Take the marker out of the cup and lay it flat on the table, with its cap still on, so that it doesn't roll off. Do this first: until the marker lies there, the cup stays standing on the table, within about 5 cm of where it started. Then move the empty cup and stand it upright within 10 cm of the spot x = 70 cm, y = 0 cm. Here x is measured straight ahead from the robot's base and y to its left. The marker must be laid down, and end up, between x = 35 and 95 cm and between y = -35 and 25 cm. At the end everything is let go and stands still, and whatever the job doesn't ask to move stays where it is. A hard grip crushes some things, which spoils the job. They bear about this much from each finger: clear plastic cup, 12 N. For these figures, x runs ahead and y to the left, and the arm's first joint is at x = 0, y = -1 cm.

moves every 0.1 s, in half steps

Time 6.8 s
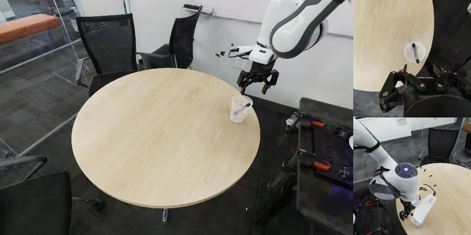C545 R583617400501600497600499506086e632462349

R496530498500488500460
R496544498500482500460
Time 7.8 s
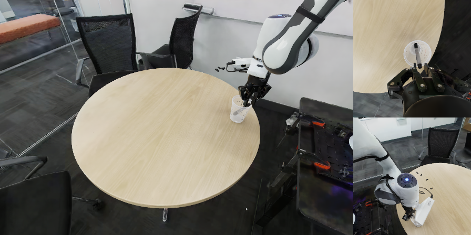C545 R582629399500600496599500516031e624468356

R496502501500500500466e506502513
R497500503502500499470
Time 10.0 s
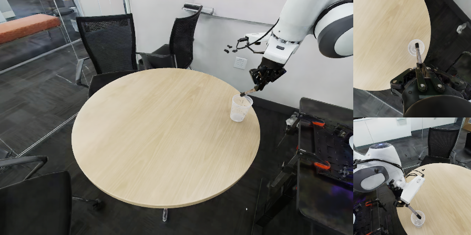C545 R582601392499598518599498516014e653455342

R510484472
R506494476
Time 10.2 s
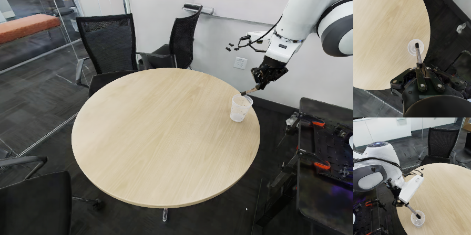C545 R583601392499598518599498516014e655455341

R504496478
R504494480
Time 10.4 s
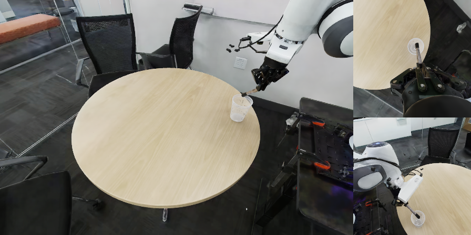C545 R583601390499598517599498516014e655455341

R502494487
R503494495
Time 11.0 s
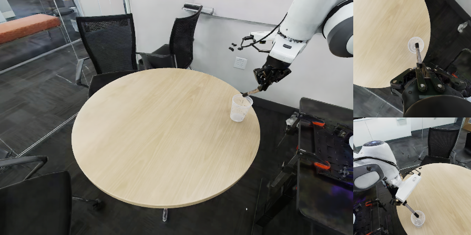C545 R584600389497598517599500516014e658454340

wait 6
R482504479510500502490
R463504455521502503490
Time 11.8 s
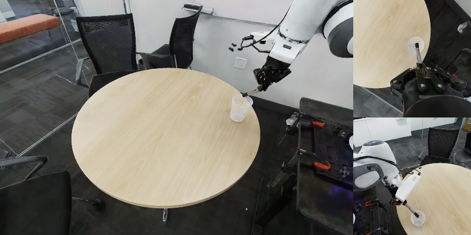C545 R583600388498598519599499516014e657454340

R446506436530502503490
R457506445524502503490
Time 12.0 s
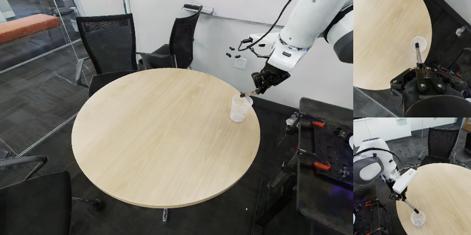C545 R579600382497596526599499516014e656454338

R458518449524504503490
R458526455527506503490
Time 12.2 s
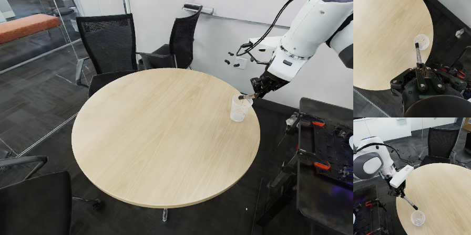C545 R576600378496595531599499516014e654455337

R447532448534508505490
R453528464525506504490
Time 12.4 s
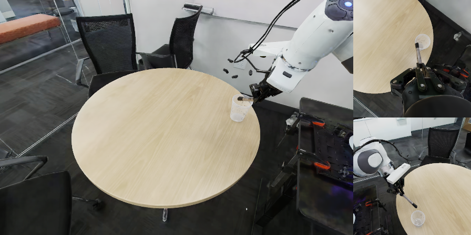C545 R574602373495592539599499515014e651455337

R449540463527506503490
R446552465530506503490
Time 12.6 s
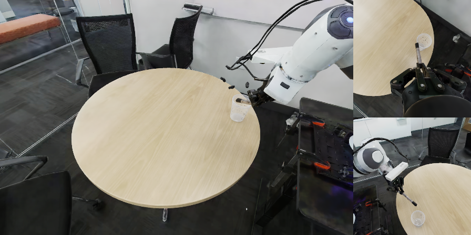C545 R572604371496589545599498513014e647456337

R440564456534506505490
R447556461524504503490
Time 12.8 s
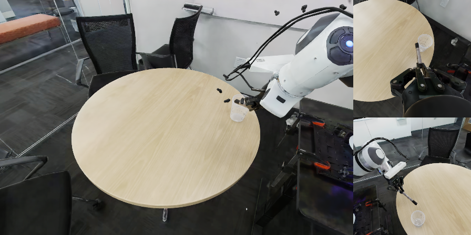C545 R570607368496585552599498512014e640457337

R450568464524502506490
R451578471527504506490
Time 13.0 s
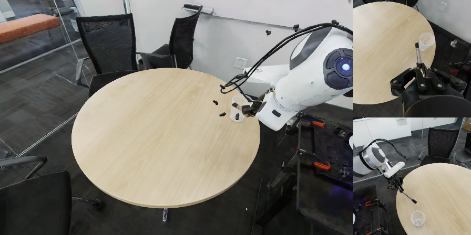C545 R567611365496582557599498511014e633460337

R452590473532504506490
R458576473524502506490
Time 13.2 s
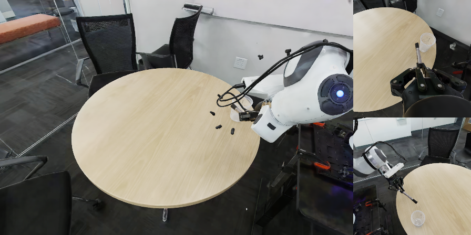C545 R566616363496577563599497510014e626463337

R458586473524502506490
R460592479527502506490
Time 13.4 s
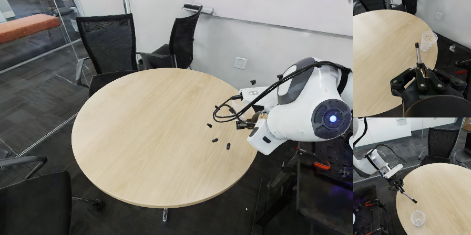C545 R564621362496573568600497509014e618468336

R462600481532504506490
R467586481524502506490
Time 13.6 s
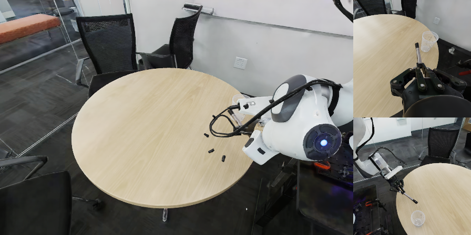C545 R563626361497568574600497508014e610473334

R469594482525502507490
R470598487526502509490
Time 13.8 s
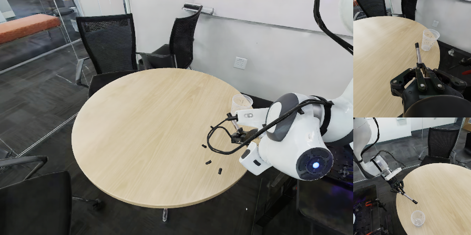C545 R563631360497563578600497507014e604479332

R471600491529502509490
R474590491524500509490
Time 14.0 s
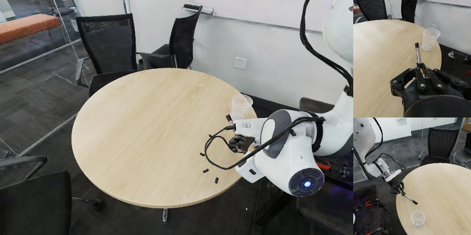C545 R562637359497557582600497506014e598486330

R476586494517500507490
R478576496511500506490
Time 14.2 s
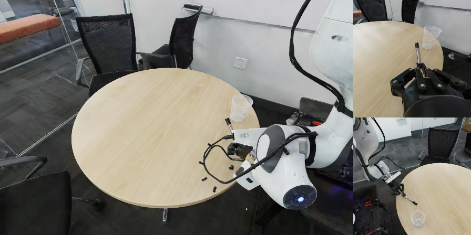C545 R562642358497554584600497505014e594493327

R479566500505500506490
R479556500504498507490
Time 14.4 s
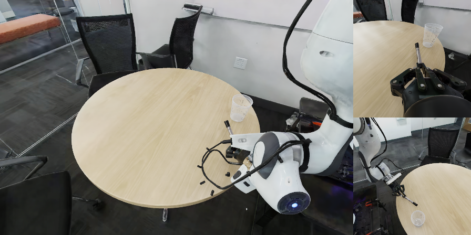C545 R561646358498553585600497505014e591497326

R482548500502498506490
R483542499502498506490
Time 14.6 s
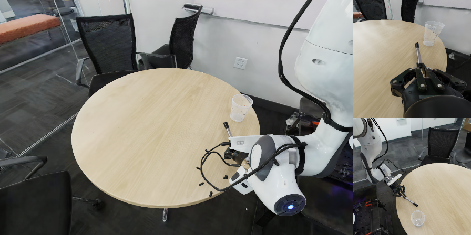C545 R561649359498552585600497505014e590500326

R485536495502498506490
R485534495502498506490
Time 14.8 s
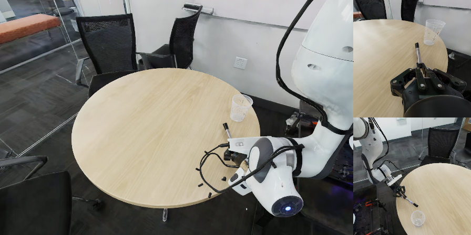C545 R561650359498552585600497504014e589501326

R485534495502496506490
R488534495502496506490
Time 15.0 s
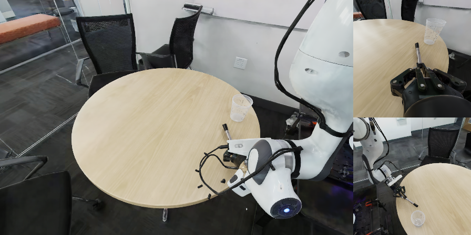C545 R560652359498552586600497505014e588503325

R489528496502498506490
R489522496502498506526
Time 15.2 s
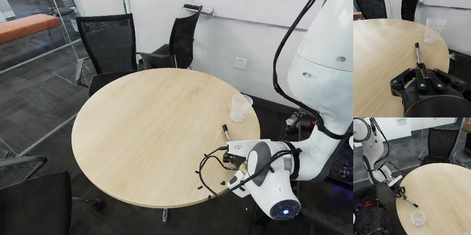C545 R561653359498551586600497505014e588504325

R489518496501498507526
R489514496501498507526
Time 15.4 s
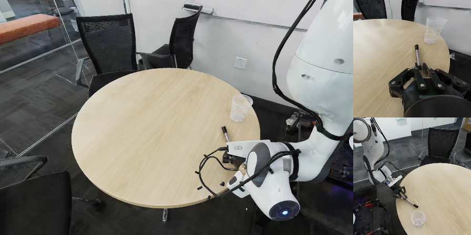C545 R560653359498551586600497504028e588505325

R489514496500498506516
R489514496500498506506
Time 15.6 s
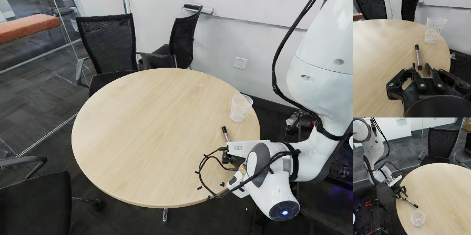C545 R560654359497551586600498505040e588505325

R492512497
R495510497
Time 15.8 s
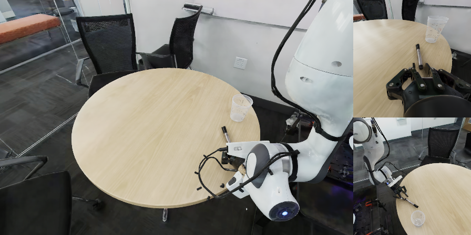C545 R559655358496551586600499505039e587506325

R497506497
hold
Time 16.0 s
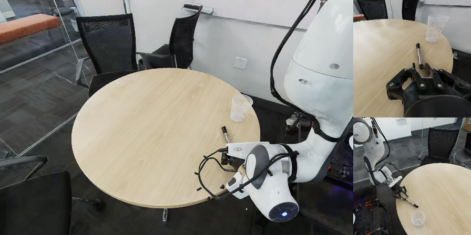C545 R559655358496551586600500505039e587506325

hold
hold
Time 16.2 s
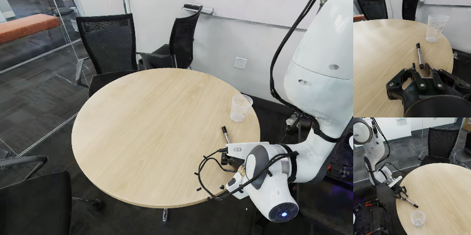C545 R559655358495551586600500505039e587507325

hold
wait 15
R512464505500500500540
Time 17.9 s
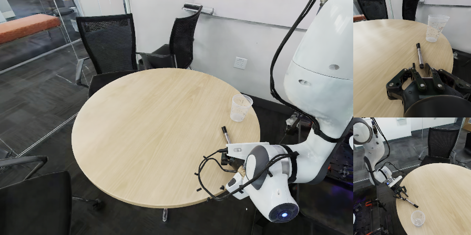C545 R559655358495551586600500505041e587506325

R522432510502502499540
R536420532502504499540
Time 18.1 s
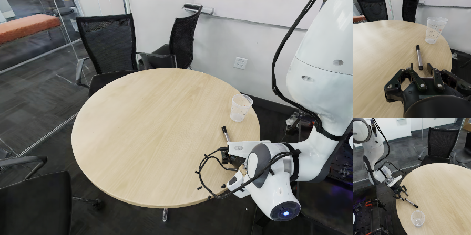C545 R560652359495550586600500505057e588504325

R546420550502508499536
R557428567502510499526
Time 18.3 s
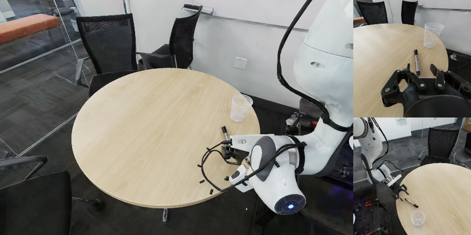C545 R562646362497549587600500504076e590499327

R547448557502510499517
R547464563500508497508
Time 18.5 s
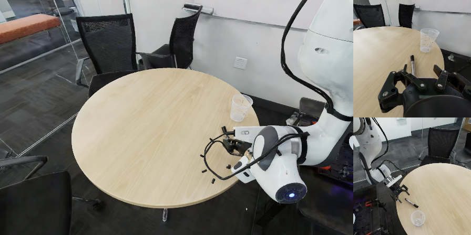C545 R565642368499548588600500501088e592495329

R547476565499508498500
R546484571499508498500
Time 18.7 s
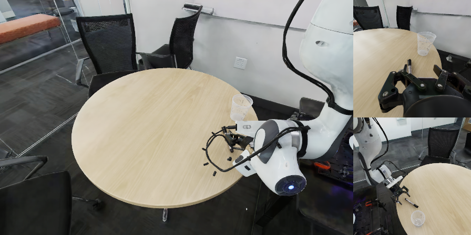C545 R569640373502547588600499498088e593493331

R537490561497506500500
R529496554497506503500
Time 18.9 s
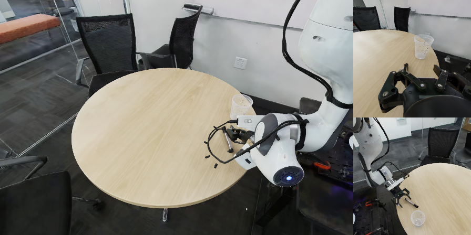C545 R572640378504546589600498496088e594493333

R522502547495504504500
R519504539495504504500
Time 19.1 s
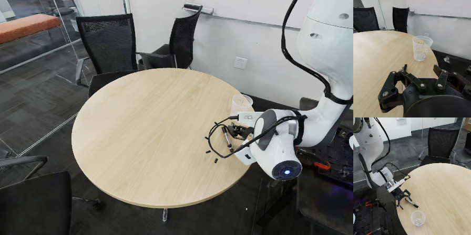C545 R573639382505546589600499495088e594492334

R518506535497504503500
R514504528
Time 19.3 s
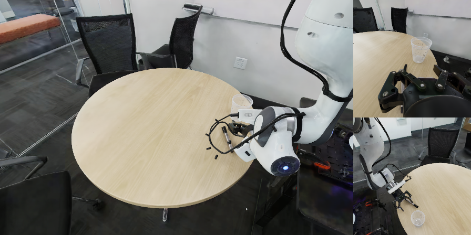C545 R575639385506545589600499494088e594492335

R510506523
R509508519
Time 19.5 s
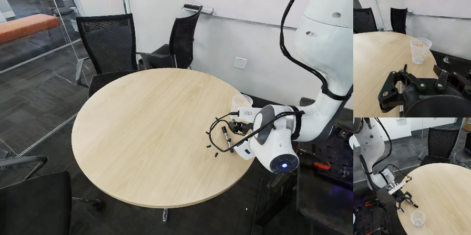C545 R575639386507545589600499493088e594492336

R507508517
R507508517494502502500
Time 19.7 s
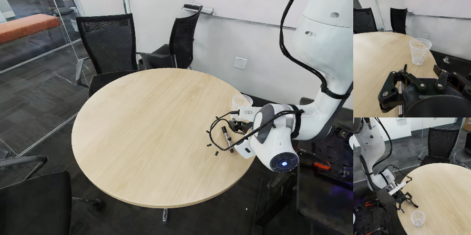C545 R576639388507545589600499493088e594492336

R509508519494502502500
R506508513
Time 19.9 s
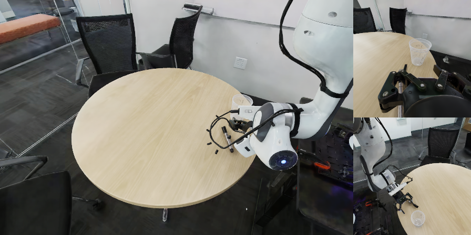C545 R577640389507545589600499493088e594492337

R505506509
R503506503
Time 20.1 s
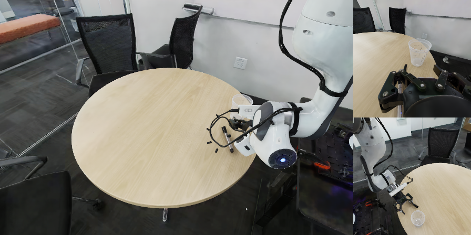C545 R577640390508545589600499492088e594492338

R500506500
R500506500
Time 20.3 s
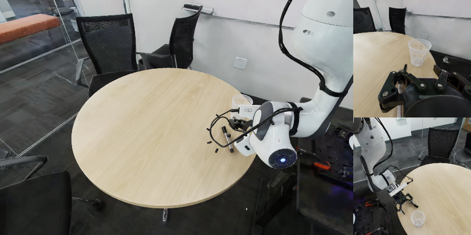C545 R577640390508546589600499492088e594492338

R500506500
hold
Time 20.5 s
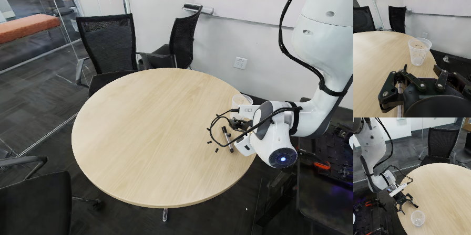C545 R577641390507547588600499492088e594492338

hold
hold
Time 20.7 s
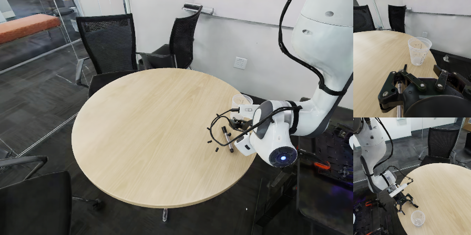C545 R577641390507548588600499492088e594492338

R499496498
R497496497
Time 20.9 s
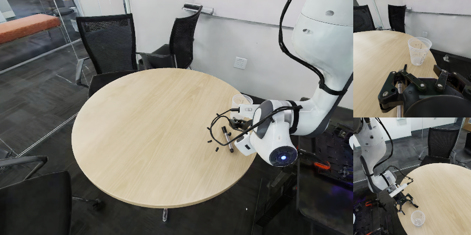C545 R577641390507548588600500492088e594492338

R499496498
hold
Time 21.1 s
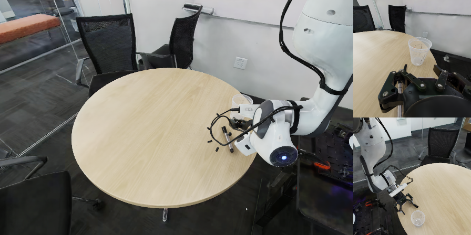C545 R577641390507548588600500492088e594492338

hold
hold
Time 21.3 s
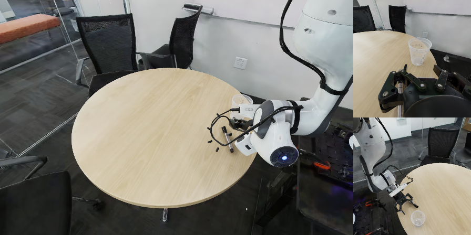C545 R577640390507547588600500493088e594492337

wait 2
R500514527
R499526554
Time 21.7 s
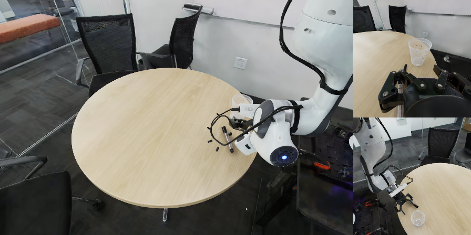C545 R577640391506547588600500493088e594492338

R499528554
R503542567
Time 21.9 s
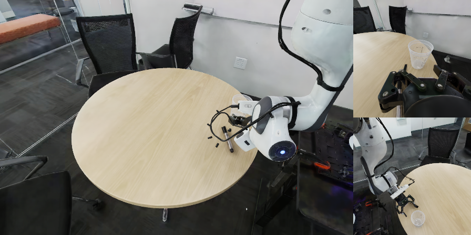C545 R577640396506547588600500493088e594492339

R501554574
R497552561
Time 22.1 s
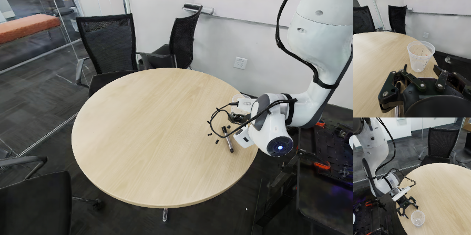C545 R578642400506547588600500493088e594493341

R497554554
R494552545
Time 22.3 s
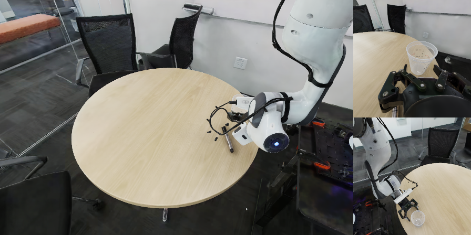C545 R578644404506547588600500493088e593495343

R493548541
R493548538
